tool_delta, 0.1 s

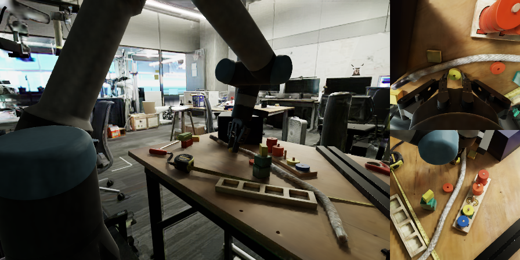R 141 221 725, -24 97 -6, 25 0 -97, 33. Camera 250, 0 21 98, 100 2 0

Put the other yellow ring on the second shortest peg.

R495499477500500500467
